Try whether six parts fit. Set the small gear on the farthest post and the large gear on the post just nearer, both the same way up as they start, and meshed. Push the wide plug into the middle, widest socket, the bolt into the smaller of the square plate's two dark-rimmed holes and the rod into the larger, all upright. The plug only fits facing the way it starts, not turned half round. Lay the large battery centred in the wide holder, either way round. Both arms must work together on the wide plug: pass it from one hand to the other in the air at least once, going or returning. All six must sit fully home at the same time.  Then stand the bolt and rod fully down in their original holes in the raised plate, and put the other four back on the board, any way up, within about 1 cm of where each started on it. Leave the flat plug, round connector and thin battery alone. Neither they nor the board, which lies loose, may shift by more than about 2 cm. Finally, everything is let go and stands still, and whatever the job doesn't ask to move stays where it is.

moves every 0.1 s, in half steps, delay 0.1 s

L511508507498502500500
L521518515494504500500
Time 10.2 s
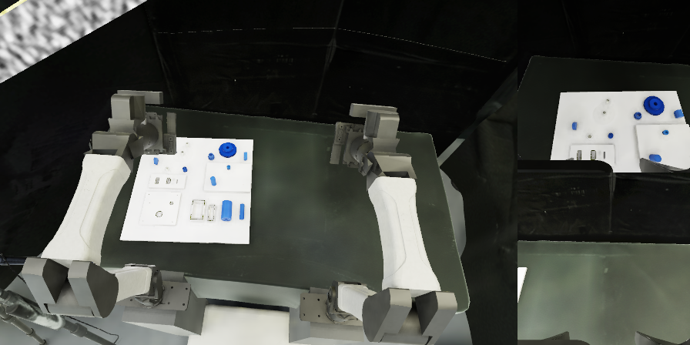C559 R562667366505565576600501493074 L437668372503568573600499497074

L542538533488510503494
L561556548482514503494
L568570556478516503493
L566570554478514505500
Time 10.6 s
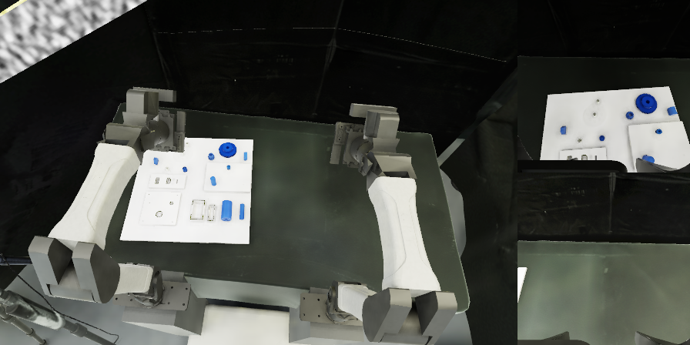C559 R562667366505565576600501493074 L444673377508572569599499490066

L564564552480512505493
L564558554482512505500
L564558550482512505493
L559562546480512505500
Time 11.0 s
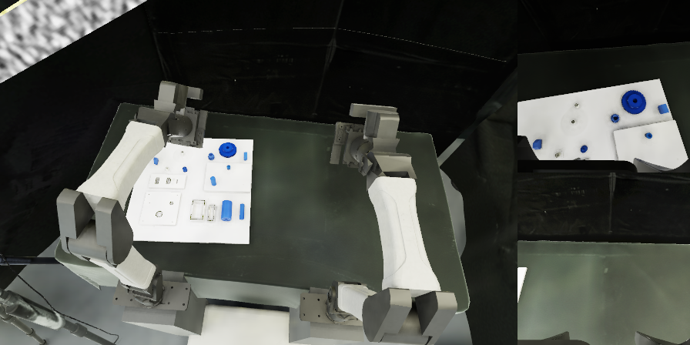C559 R562667366505565576600501493074 L455683386512579560598500481058

L557564540478512507494
L554566534476512508500
L552568527474514508495
L549570519472514508495
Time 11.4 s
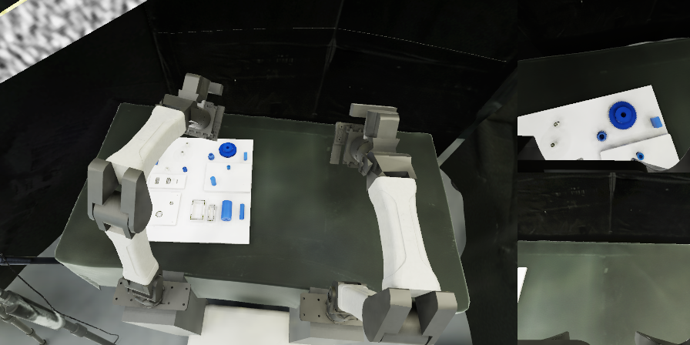C559 R562667366505565576600501493074 L465690396514583554597500475051

L545574515472514508500
L545578513472514508500
L534586506476512506500
L526590500482508505500
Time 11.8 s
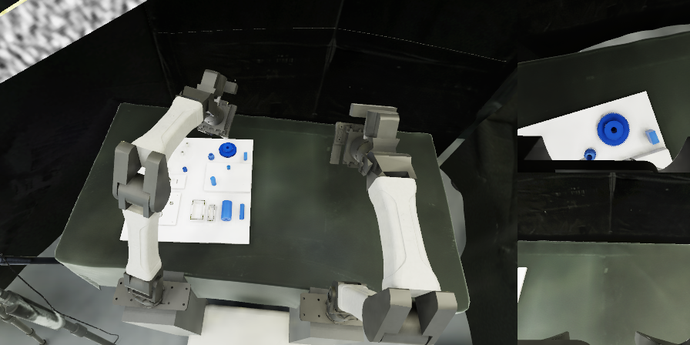C559 R562667366505565576600501493074 L472698403515587547595500470047

L513578491486506505500
L510564495490506505500
L508552493492504503500
L507546489492504503500
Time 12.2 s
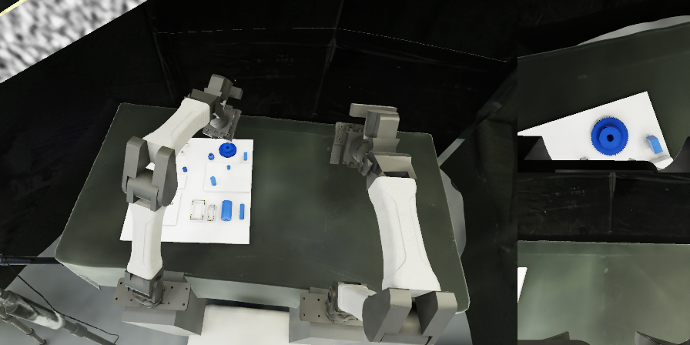C559 R562667366505565576600501493074 L474704404515589544595499469047

L505544488490504503500
L505542484490504505500
L505540484490504505500
L505542484490504505500
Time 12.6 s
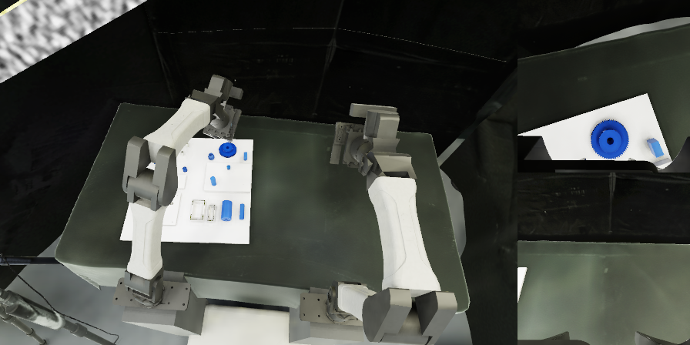C559 R562667366505565576600501493074 L475705405515588544595499469047

L503538486490504505500
L499526488492502503500
L498510494
L498498498
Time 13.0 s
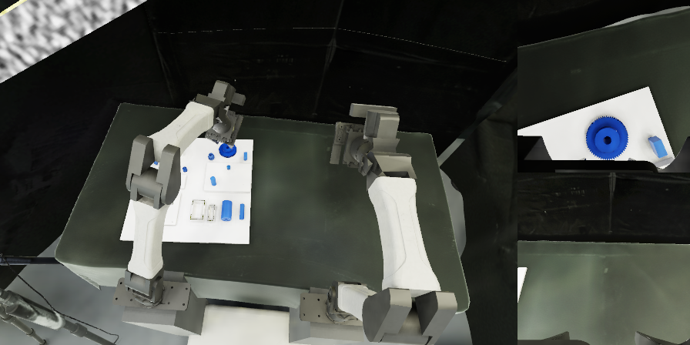C559 R562667366505565576600501493074 L475710403514590540595500467047

L500494500
L500494500
L500494500
L500494500
L498494500
L498494500
L498494500
L498494500
L498494500
L498494500
L498494500
L500494502
L500494502
L500494502
L500494502
L503502508
L505508514
L507518520502502500500
L510530527
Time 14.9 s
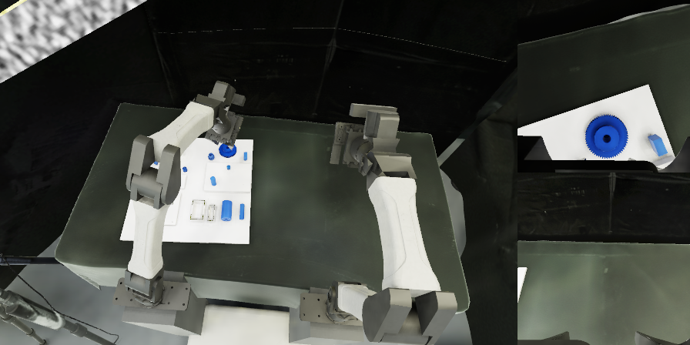C559 R562667366505565576600501493074 L475710403515591540594499467047

L510542527
L510554523
L507554518
L505546516
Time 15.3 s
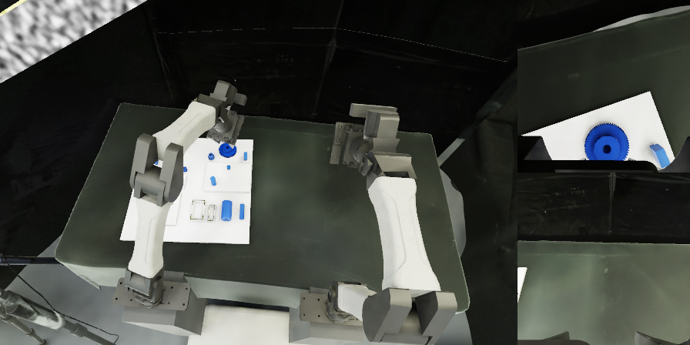C559 R562667366505565576600501493074 L476713405514591540594499467047

L505536516
L505534514
L505534510
L502536506
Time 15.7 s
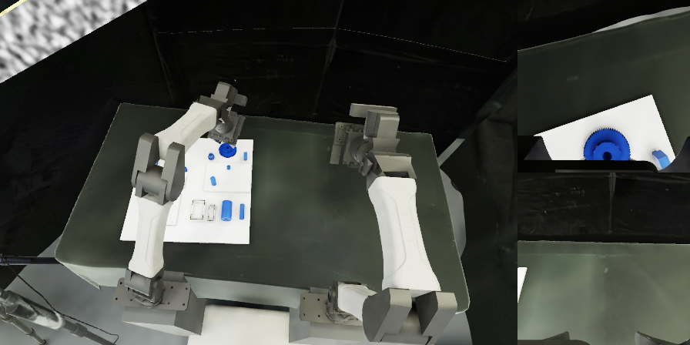C559 R562667366505565576600501493074 L477714407515590541594499467047

L502536504
L500536502
L500536502
L500536502
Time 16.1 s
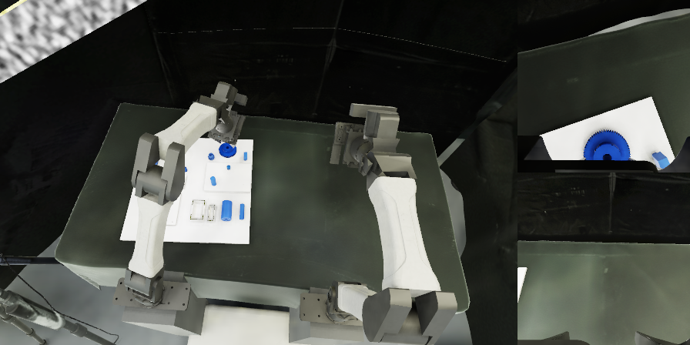C559 R562667366505565576600501493074 L477714407515590542594499467047

L500532500
L500522498
L500508498
hold
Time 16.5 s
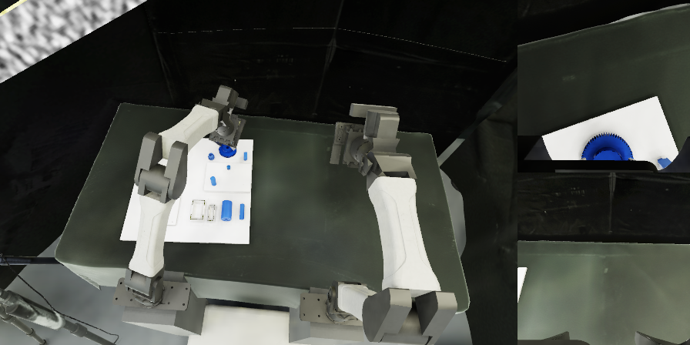C559 R562667366505565576600501493074 L477719407515591540594500466047

hold
hold
hold
hold
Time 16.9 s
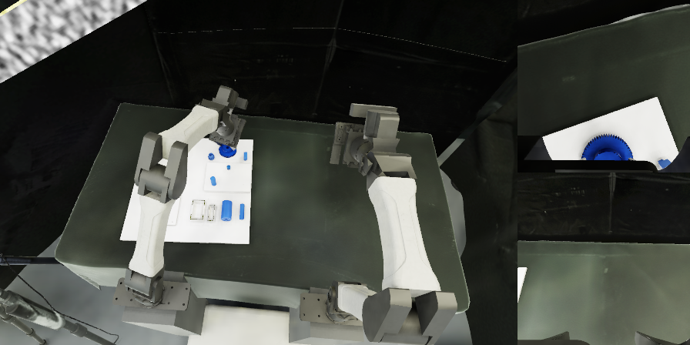C559 R562667366505565576600501493074 L477719407515590540594500466047

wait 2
L500496500500500500473
L500498500500500500473
L500498500500500500484
L500498500500500500491
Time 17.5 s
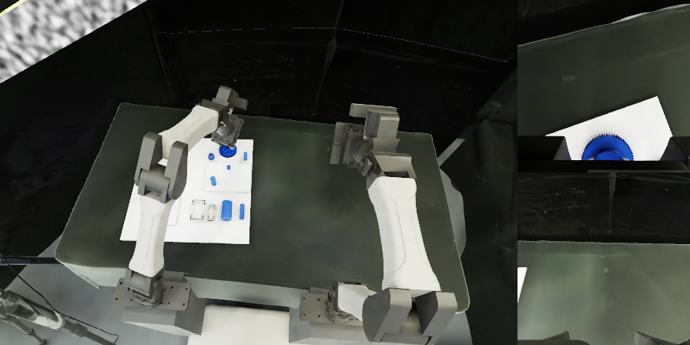C559 R562667366505565576600501493074 L477719407515590540594499466029

L500498500500500500491
L500498500500500500491
L500482500
L500468500
L494434498
L490400501
L450400497504490498490
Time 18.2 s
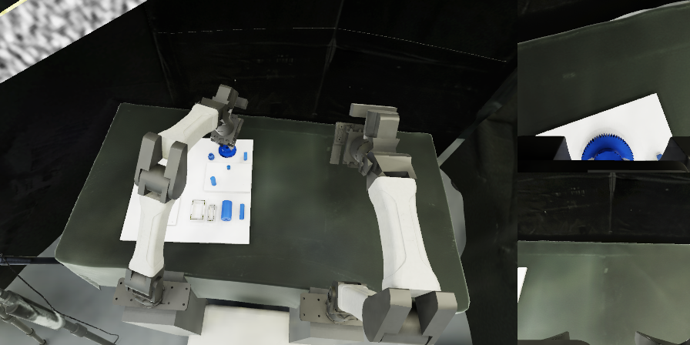C559 R562667366505565576600501493074 L477717407514591538594500466029

L411414488504478498490
L372442479502468500490
L358466476502464500490
L374484479502466500490
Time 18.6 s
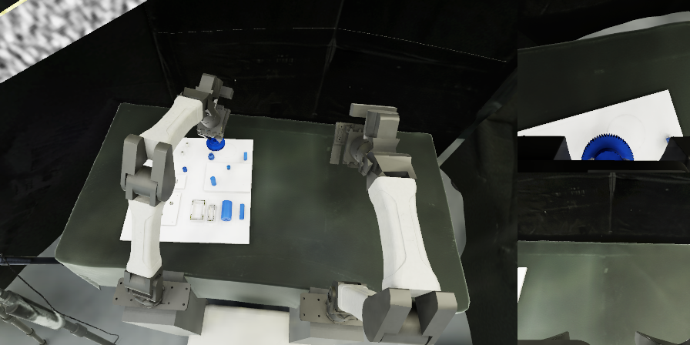C559 R562667366505565576600501493074 L464707405512591540597498475029

L395488487504470500490
L418484500510474499490
L430480507512476501490
L451484509514482501490
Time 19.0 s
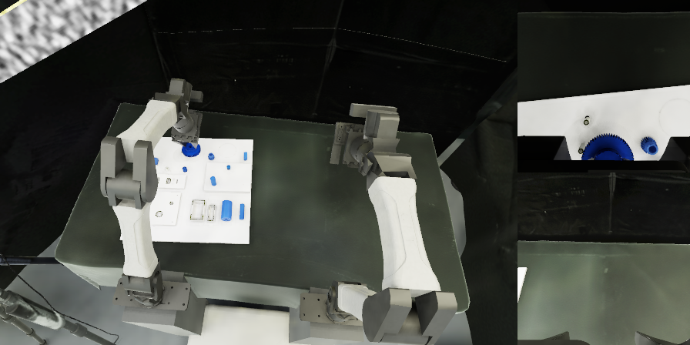C559 R562667366505565576600501493074 L446710401505593537599498490029

L465490512514488501490
L477496514512492501490
L481498515512494501490
L485496517512496501490
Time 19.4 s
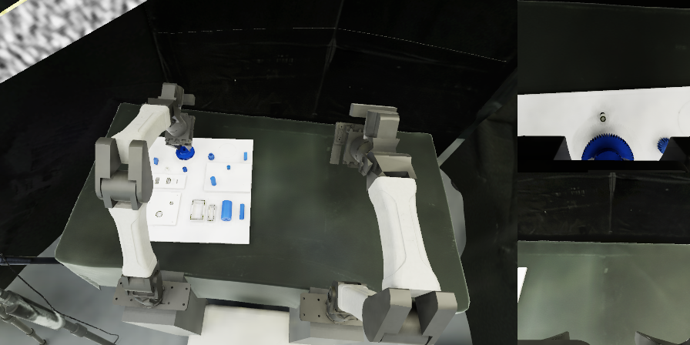C559 R562667366505565576600501493074 L441713400504593538600498494029

L487496515512496501490
L489490515510496501490
L491486515510498501490
L491486513508498501490
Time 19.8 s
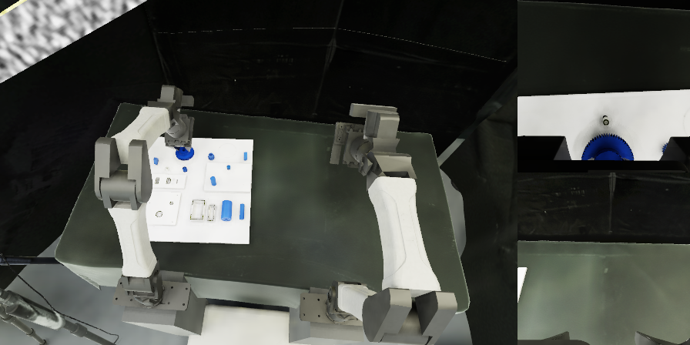C559 R562667366505565576600501493074 L440714401504592540600498495029

L493486509506498502490
L493486509506498502490
L493486509506498502490
L492486507506498502490
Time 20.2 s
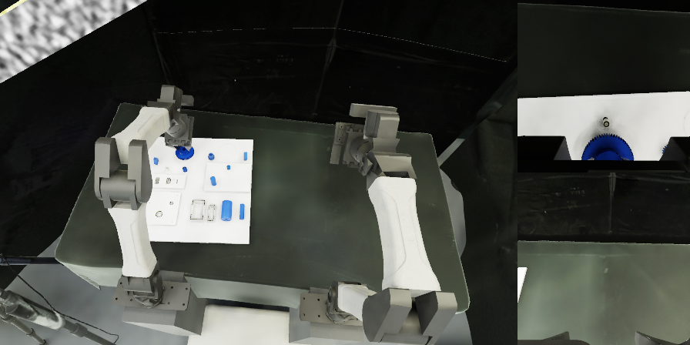C559 R562667366505565576600501493074 L440714401504591540600498495029

L492486507506498502490
L496488502
L498488502
L498492502
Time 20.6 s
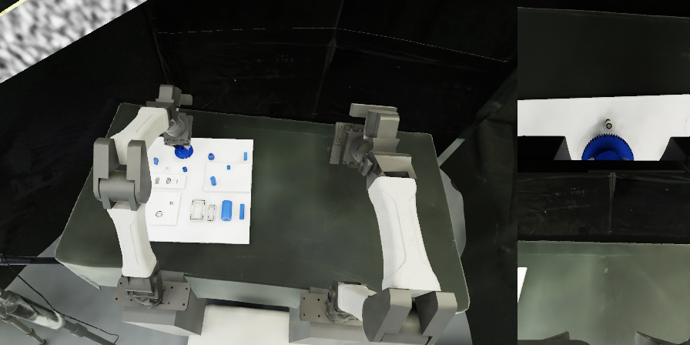C559 R562667366505565576600501493074 L440713402503591542600499496029

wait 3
L498502498
L496504498
L494504498
L492506499498498500490
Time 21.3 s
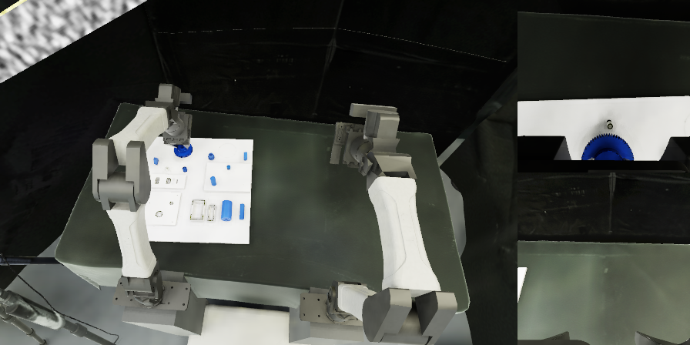C559 R562667366505565576600501493074 L439712402503590543600499496029

L492506499
L494506498
L496506498
L498506498
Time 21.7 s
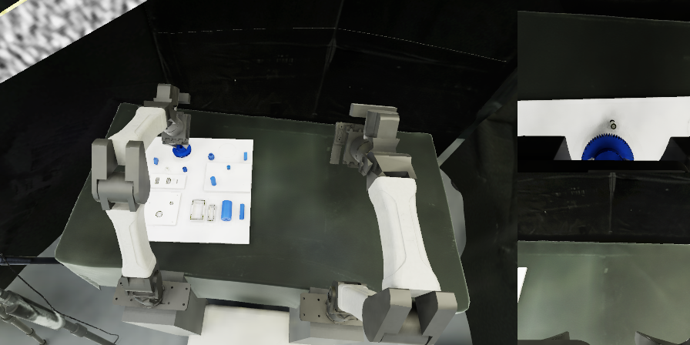C559 R562667366505565576600501493074 L438712402502590543600499497029

L498506498
L498506498
L498506498
L500506498
L500506498
L500506498
L502506498
L500506498
L502506498
L502506498
L500504498
L502504500
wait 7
L500506500
L500508500
L500508500
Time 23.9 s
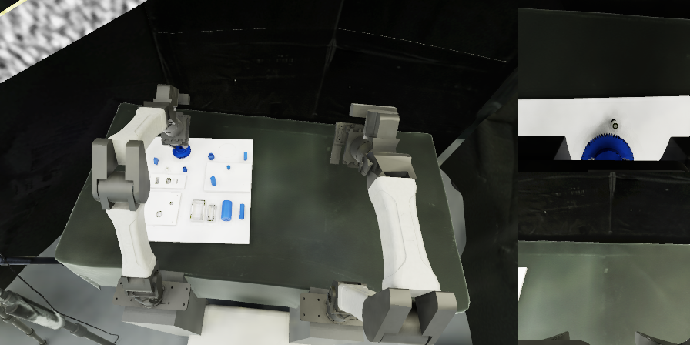C559 R562667366505565576600501493074 L438713402502591542600499497029

L500510500
L500512500
L500516500
L500518502
L500520502
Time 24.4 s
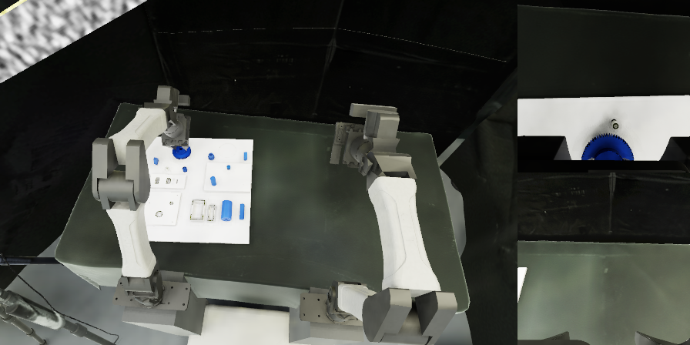C559 R562667366505565576600501493074 L438715402502591542600499497029

L500518502
L500520502
L500520502
L500516502
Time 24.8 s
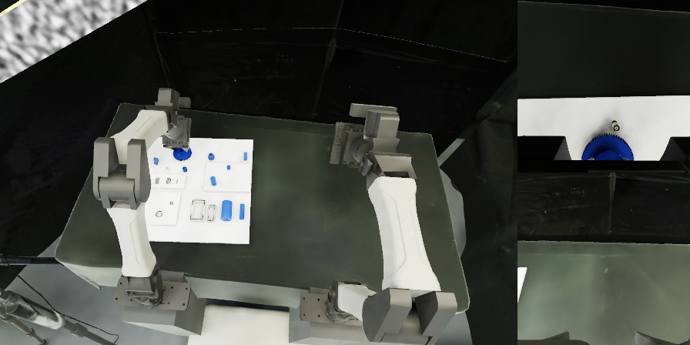C559 R562667366505565576600501493074 L438717402502591542600499497029

L500514502
L500512502
L500508502
L500508500
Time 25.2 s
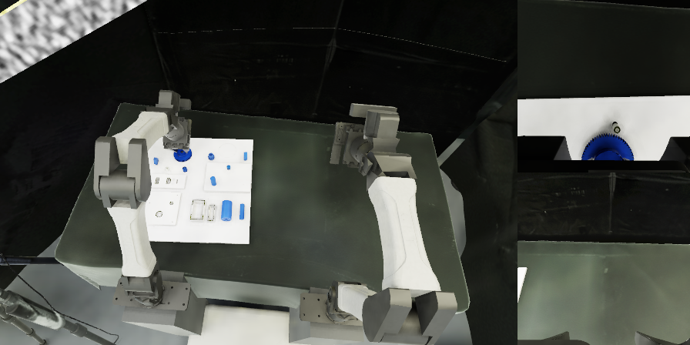C559 R562667366505565576600501493074 L438719402502591542600499497029

L500506500
L500504500
L500504500
L500504500
L500504500
L500500500
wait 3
L500500500500500500515
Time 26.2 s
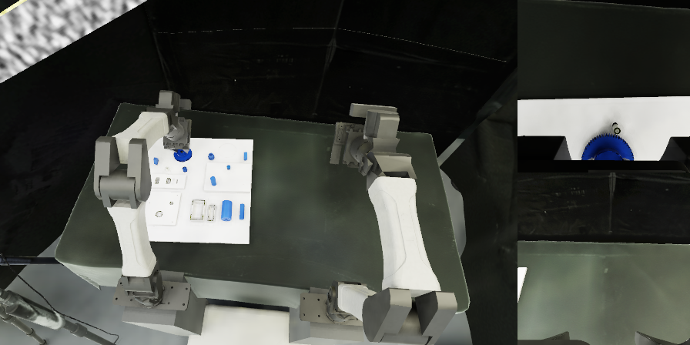C559 R562667366505565576600501493074 L438719402502591542600499497029

L500500500500500500515
L500500500500500500512
hold
hold
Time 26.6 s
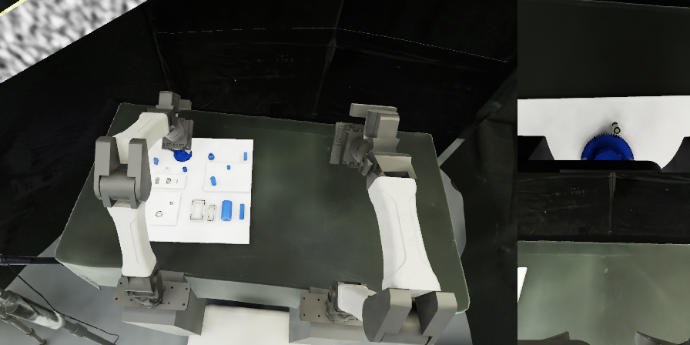C559 R562667366505565576600501493074 L438719402502591542600499497044

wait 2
L500484502
L500472502
L506446500
L514418499502502500500
L551426486502512500492
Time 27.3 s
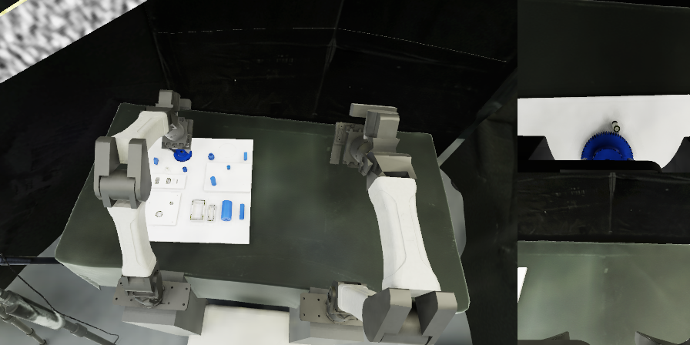C559 R562667366505565576600501493074 L438718402502591541600499497044

L584440474504522500492
L610456462502528500494
L613470458502528500500
L586480462500522500494
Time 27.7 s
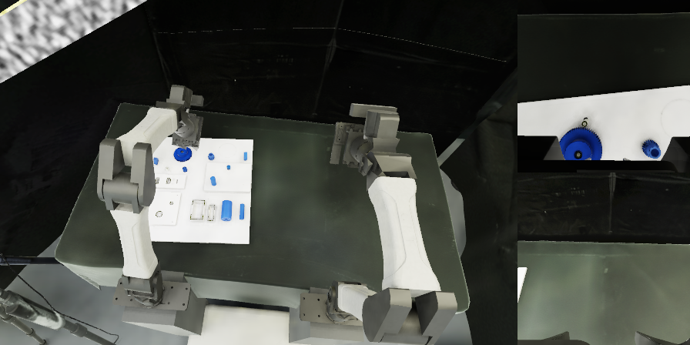C559 R562667366505565576600501493074 L450712400507591542599499486032

L562482468502516500500
L541478481504510500500
L529474488506506498500
L522470495506504498500
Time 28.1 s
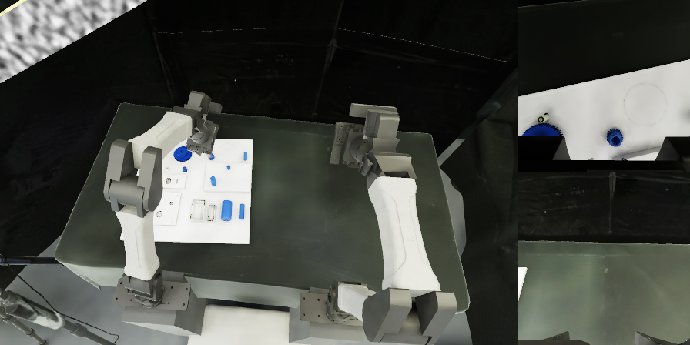C559 R562667366505565576600501493074 L460714395510592539597499477030

L514468497506502498500
L510468497508502497500
L510468497508502497500
L510468497508502497500
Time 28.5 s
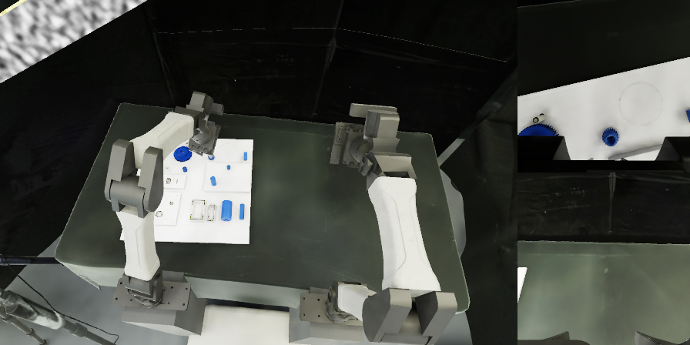C559 R562667366505565576600501493074 L460714395510592538597499476030

L510468499508502497500
L510474501506502498500
L508484499
L504498500
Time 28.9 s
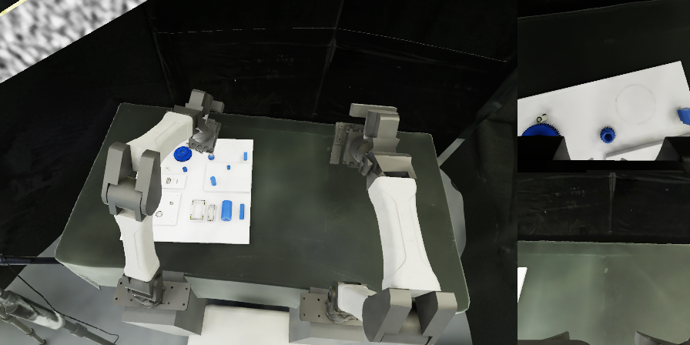C559 R562667366505565576600501493074 L461710395511590541597499475030

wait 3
L500510506
L503516510
L503526518
L506538526498500502500
L506544530
L506546530
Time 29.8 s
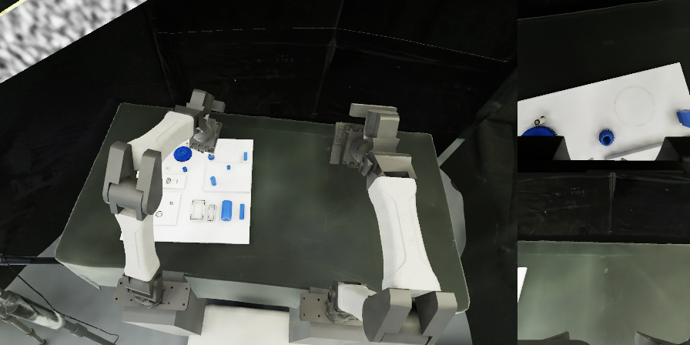C559 R562667366505565576600501493074 L462712396511590541597499475030

L506540524
L505534522
L505528520
L503526516
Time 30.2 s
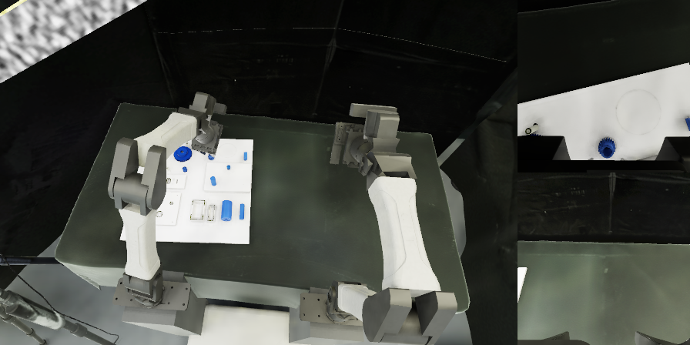C559 R562667366505565576600501493074 L462716397511591540597499475030

L503526512
L503526508
L500526506
L500528504
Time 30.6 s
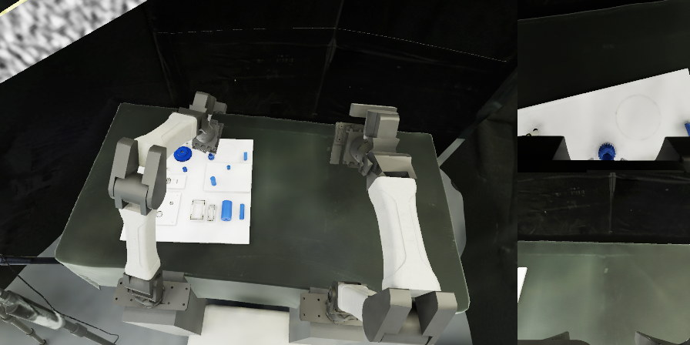C559 R562667366505565576600501493074 L463716399512590542597499475030

L500528504
L500522502
L500510502
L500498504
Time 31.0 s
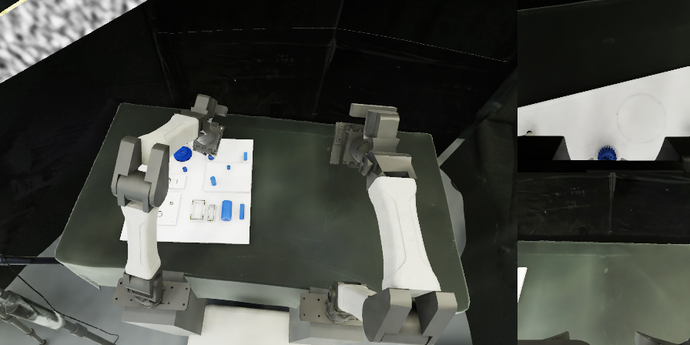C559 R562667366505565576600501493074 L463719398511591540597499475030

L500496504
L500496504
L500496502
hold
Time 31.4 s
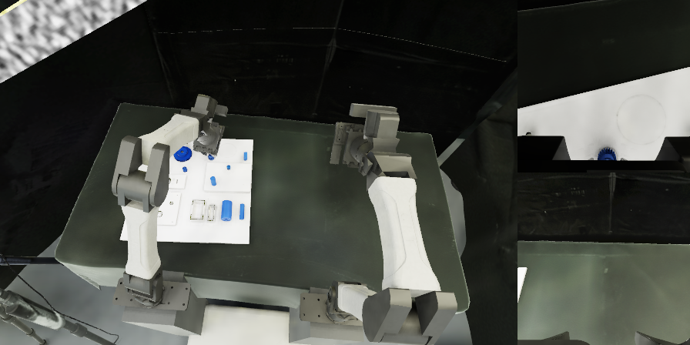C559 R562667366505565576600501493074 L463719399511591540597499475030

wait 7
L500498500500500502470
L500498500500500502470
L500498498500500500485
L500500498500500500488
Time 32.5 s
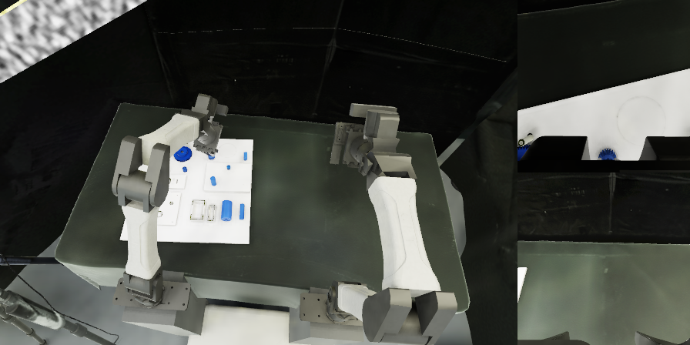C559 R562667366505565576600501493074 L463719399511591541597500475012

L498502498500498500488
L498502498500500500488
L498486498
L498472498
L490442503500498500490
L481412509
L452418525500482500490
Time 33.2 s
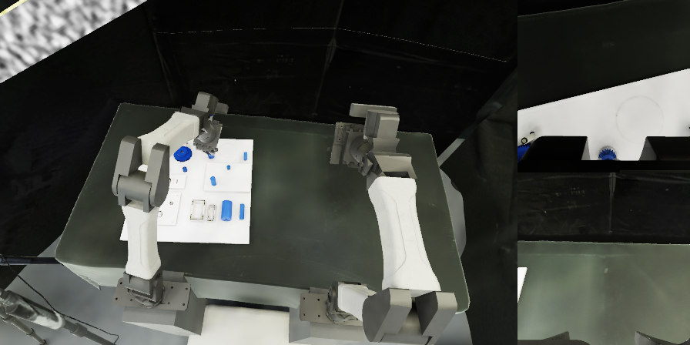C559 R562667366505565576600501493074 L463716400510591541597500475012

L426438531500470500490
L404470531496460500490
L397500525490458501490
L419522516488464501490
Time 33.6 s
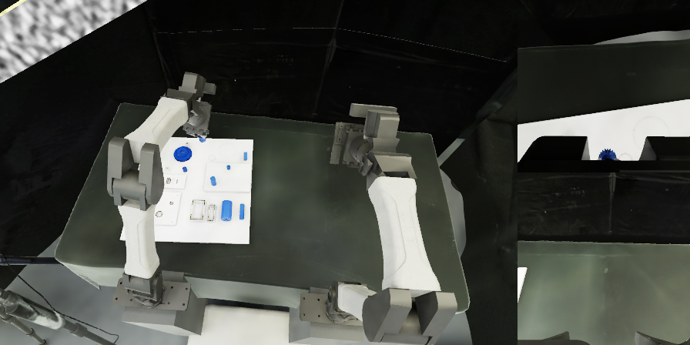C559 R562667366505565576600501493074 L454704408506588547599500487012

L440534508486470501490
L458542499486480501490
L468542500490488501490
L476542498494492498490
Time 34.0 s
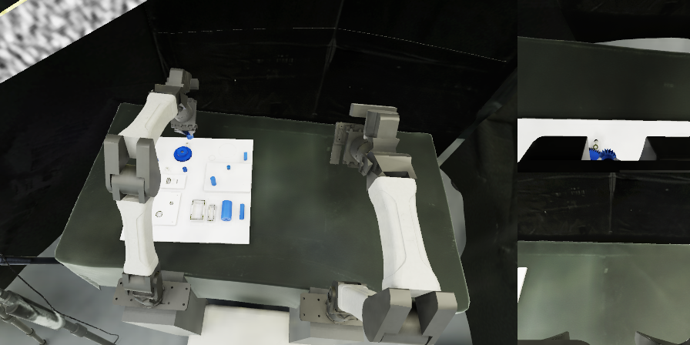C559 R562667366505565576600501493074 L445706411499590544600501501012

L480542497496494498490
L480542497496494498490
L482542497496496498490
L488536499
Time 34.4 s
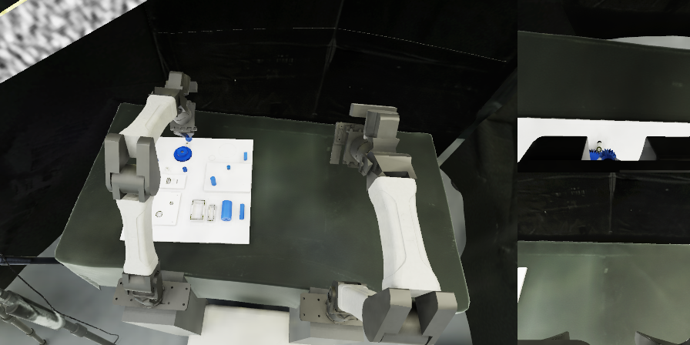C559 R562667366505565576600501493074 L443709411499590543600501502012

L490532499
L490530497
L490530495494498498490
L490530495494498498490
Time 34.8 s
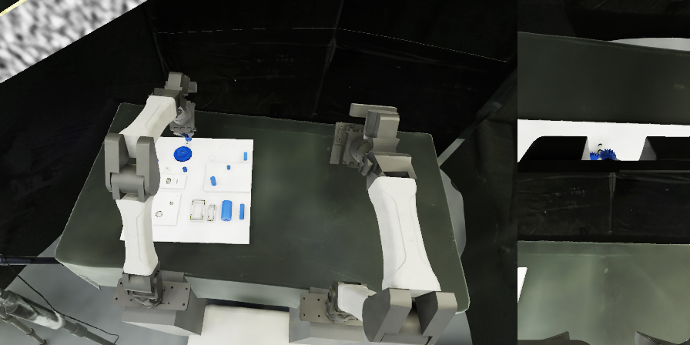C559 R562667366505565576600501493074 L443710411499590544600501502012

L489530493494498498490
L491526493494498498490
L496516494
L502504500
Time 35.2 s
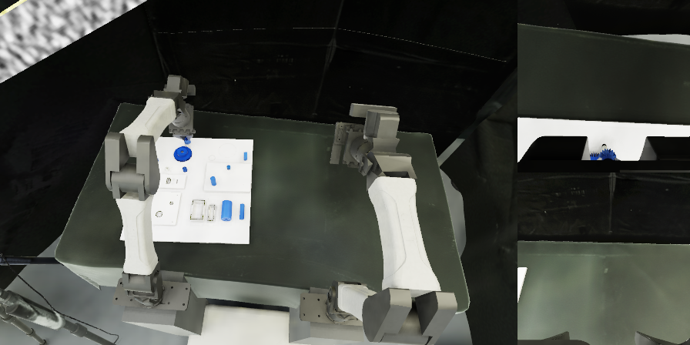C559 R562667366505565576600501493074 L441713411498591542600501504012

L504498500
L504496502
L504496500
L502496500
L502496502
L502496500
L502496500
L502496500
L500496500
hold
L500496502
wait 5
L498496500500498500490
L498498500500496500490
L498498502500492500490
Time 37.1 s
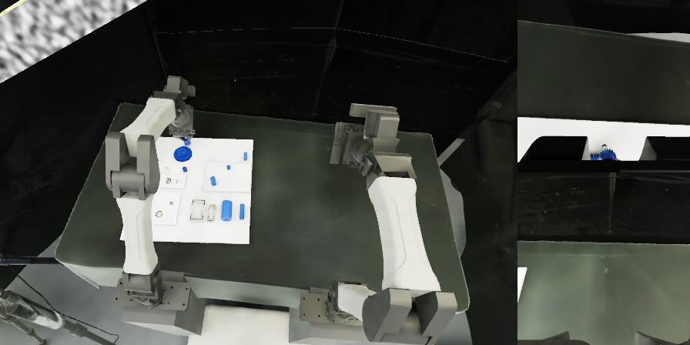C559 R562667366505565576600501493074 L441714410498591541600500504012

L498500502500490502490
L496500502500490502490
L492500503500490502490
L490502503500490502490
